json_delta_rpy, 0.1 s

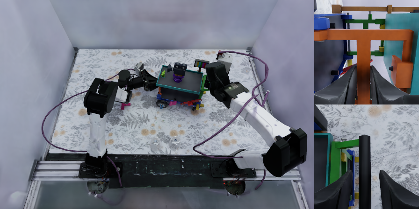R 354 -220 215, 83 -22 -51, -26 -97 0, 32. L 419 24 118, 32 -95 0, 0 0 100, 14. Camera -194 36 937, 50 1 -86, 0 -100 -1

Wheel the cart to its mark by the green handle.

{"left": {"grip": 0.00}}
